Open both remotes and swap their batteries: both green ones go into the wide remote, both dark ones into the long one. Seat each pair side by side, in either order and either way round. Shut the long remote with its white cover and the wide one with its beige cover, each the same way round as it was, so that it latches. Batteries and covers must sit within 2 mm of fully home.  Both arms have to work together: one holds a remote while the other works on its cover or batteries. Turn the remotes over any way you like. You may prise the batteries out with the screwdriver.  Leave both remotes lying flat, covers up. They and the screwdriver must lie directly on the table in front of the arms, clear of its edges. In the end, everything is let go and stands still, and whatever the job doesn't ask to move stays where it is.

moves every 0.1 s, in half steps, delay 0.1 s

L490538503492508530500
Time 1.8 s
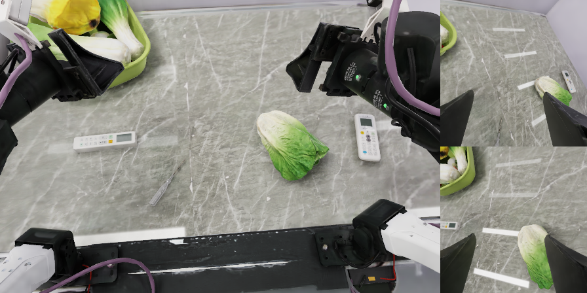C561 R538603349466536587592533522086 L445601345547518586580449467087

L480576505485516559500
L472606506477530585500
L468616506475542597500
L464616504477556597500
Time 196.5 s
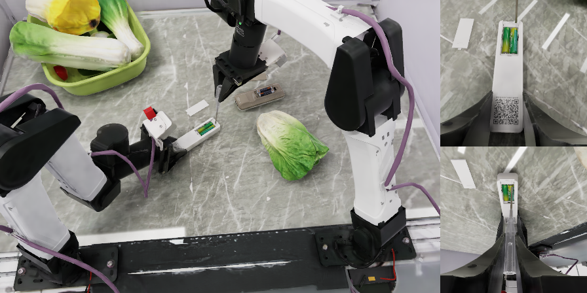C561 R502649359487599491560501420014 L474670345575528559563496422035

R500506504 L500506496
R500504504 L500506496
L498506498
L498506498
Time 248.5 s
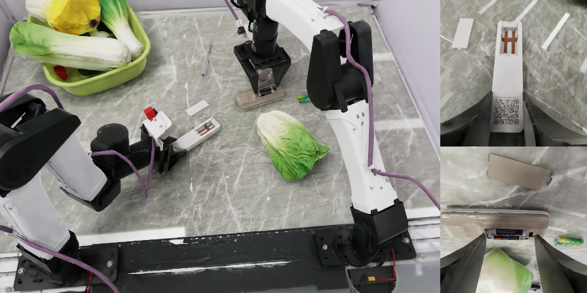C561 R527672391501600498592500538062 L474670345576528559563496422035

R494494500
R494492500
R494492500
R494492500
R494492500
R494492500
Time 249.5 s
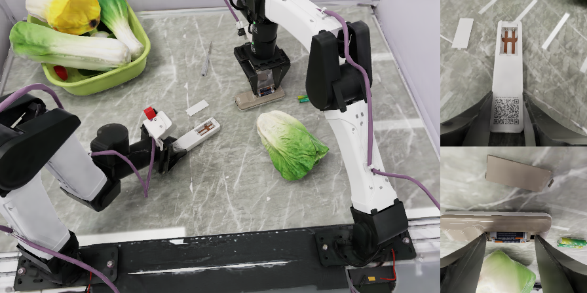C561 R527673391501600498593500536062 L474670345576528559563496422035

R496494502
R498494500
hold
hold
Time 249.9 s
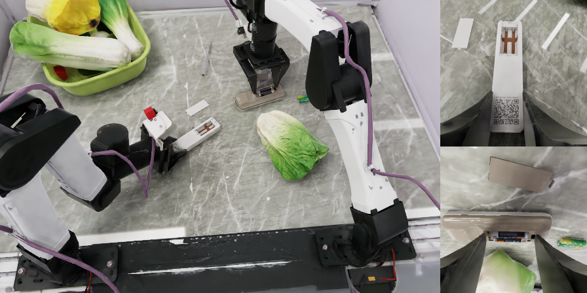C561 R527672391500600498593501537062 L474670345576528559563496422035

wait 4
R502500498
R502502496498500498500 L498504498
R502504494
R502506494
R502506494
R502506494
R502506494
R502506494
R502506494
R502504496
hold
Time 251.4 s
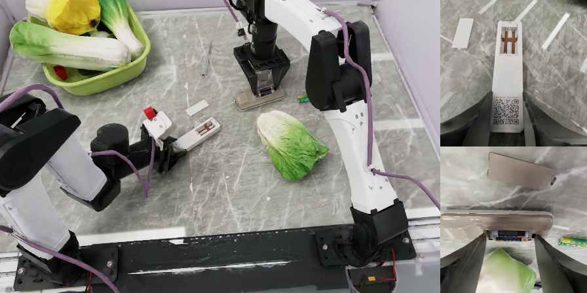C561 R527673390501600496593501537062 L474670345576528559563496422035

L498504498
hold
hold
R500500500
R502500498498500500500
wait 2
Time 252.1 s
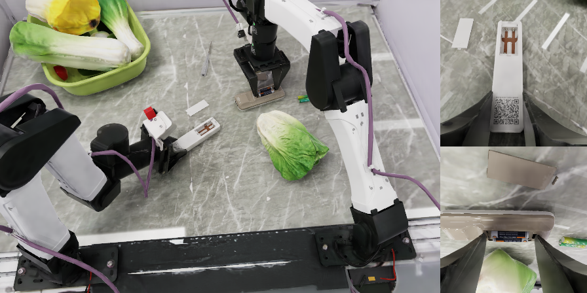C561 R527673389501600496593501537062 L474670345576528559563496422035

hold
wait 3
R500500500500500500474 L500504498
R500502500500500500474 L500504498
R500504500498500500481
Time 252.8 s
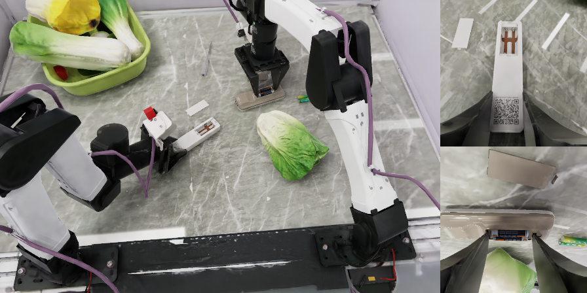C561 R527673390501600496593501537050 L474670345576528559563496422035

R500504500498500500494
R500504500500500500494
R500508498498500498494
R502484496502500500504
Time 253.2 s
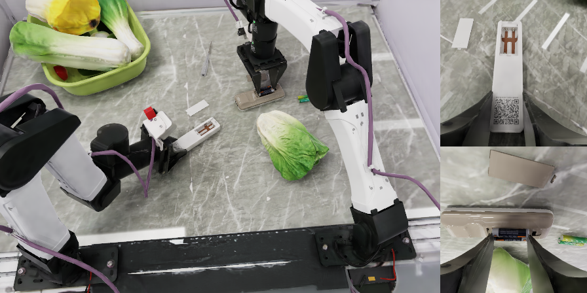C561 R527672390501600497593501537043 L474670345576528559563496422035

R502460496508500502500
R502434496512500505500
R502410496516500507500
R500414500516500507500
R500434498512500505500 L498504498
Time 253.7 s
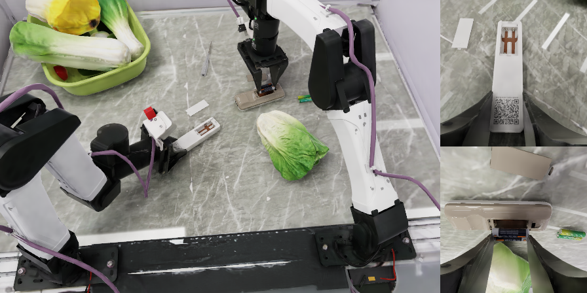C561 R527667390499600500593501537043 L474670345576528559563496422035

R500460498508500502500
R500478498
R500480500
R500480500
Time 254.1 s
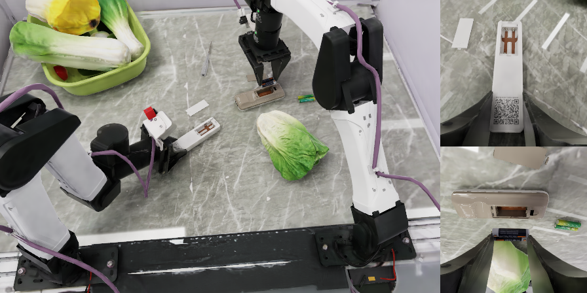C561 R527663390498600502593501537043 L474670345576528559563496422035

R500480500
R500482500
R500488500
hold
R500508498
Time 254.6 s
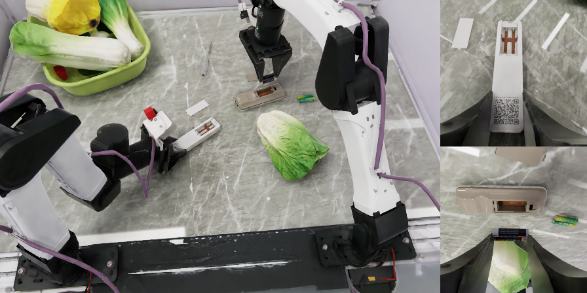C561 R527659390497600505593501537043 L474670345576528559563496422035

R500510498
R500508500
R500504502
R500504502
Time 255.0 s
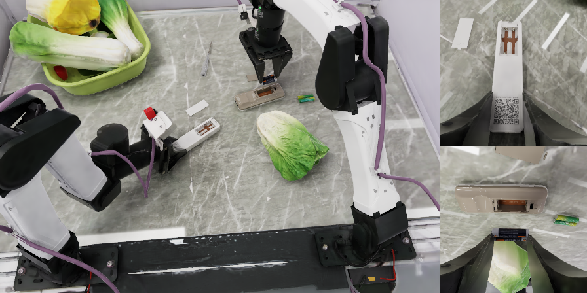C561 R527660389498600504593501537043 L474670345576528559563496422035

R500504502
R500504502
R500504502
R500504502
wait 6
R460502472500492500500
R419502441500484502500
R385500413500478502500
R365490398502474504500
R367472406508478508500
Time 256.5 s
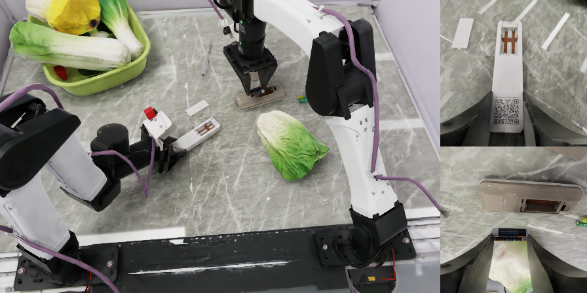C561 R516664380500600500589500545043 L474670345576528559563496422035

R375464413509480511500
R388468420505484510500
R394478422504484508500
R429494452502492506500
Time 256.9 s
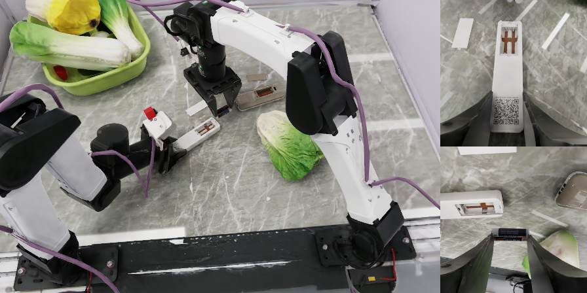C561 R495662366498600502582500557043 L474670345576528559563496422035

R461516478498498502500
R494544496490504493500
R508560506488506491500
R508552508490506491500
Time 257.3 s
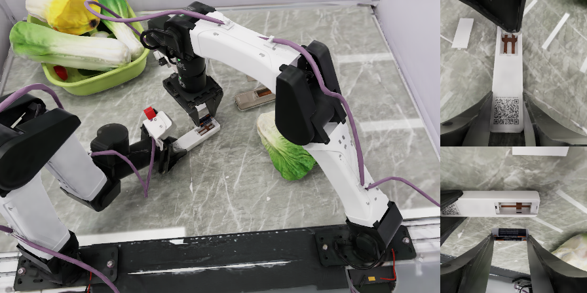C561 R486663360497600503579500561043 L474670345576528559563496422035

R508536506492504496500
R506522508494504498500
R506518508
R506516508
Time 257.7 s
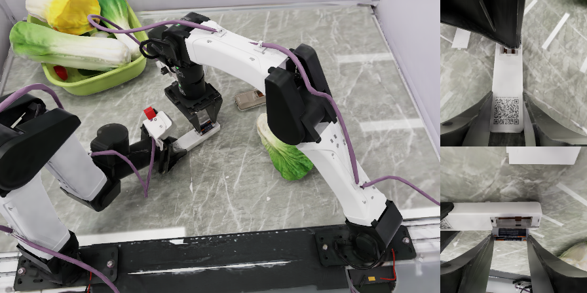C561 R486669360501600500580500561043 L474670345576528559563496422035

R508514506
R508512506
R508512504
R508512504
R508512504
R506512504
R504510500
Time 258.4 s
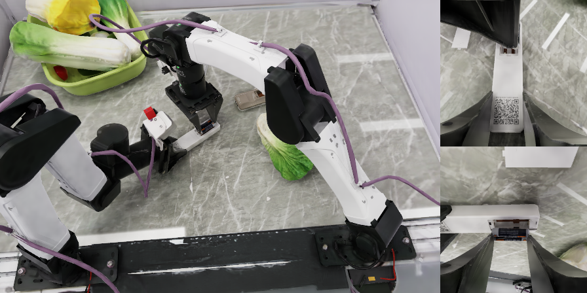C561 R487670361501600499580500560043 L474670345576528559563496422035

R500506496
R498502496
R498498496
hold
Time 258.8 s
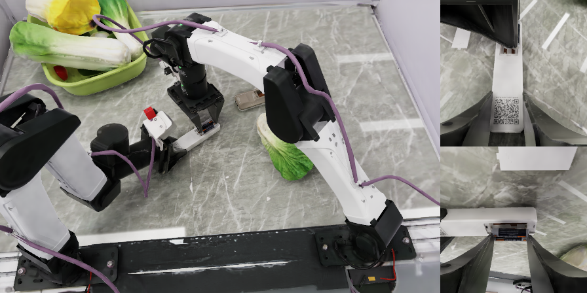C561 R487671361501600498581500559043 L474670345576528559563496422035

hold
R500504498
R500508500
R498510502498500498500
R498512504
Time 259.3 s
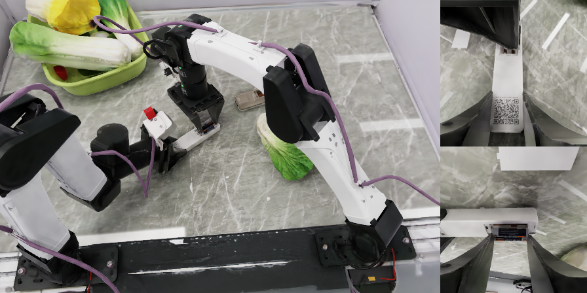C561 R488671361501600498581500559043 L474670345576528559563496422035

R496512504
R496510504
R498508502
R500506502
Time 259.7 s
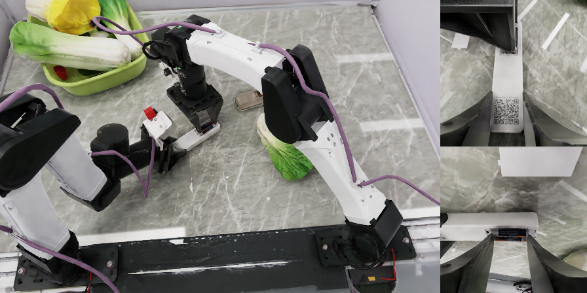C561 R487672361501600498581501559043 L474670345576528559563496422035

R500504500
R500506500
R500504500500500498514
R502504500500500498510
R502504502500500498508
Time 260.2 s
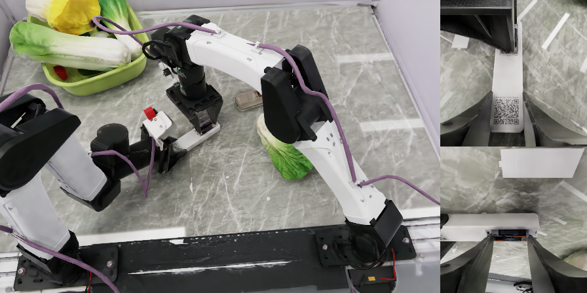C561 R487673361501600497581501559049 L474670345576528559563496422035

hold
hold
hold
R500488502504500500500
